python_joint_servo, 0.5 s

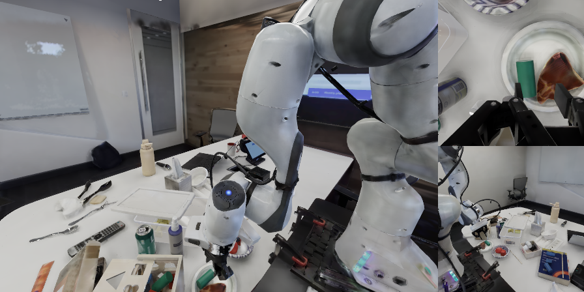R joints 63 36 -25 -142 -56 179 20, 342 260 107, 24 -14 -96, -94 20 -26, 42. Camera 78 553 654, 62 -71 -34, -75 -67 3
arm.servo_j([1.094, 0.627, -0.438, -2.478, -0.981, 3.130, 0.353])
arm.gripper.move(0.042)

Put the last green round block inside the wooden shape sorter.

arm.servo_j([1.076, 0.661, -0.428, -2.438, -0.977, 3.135, 0.329])
arm.gripper.move(0.041)
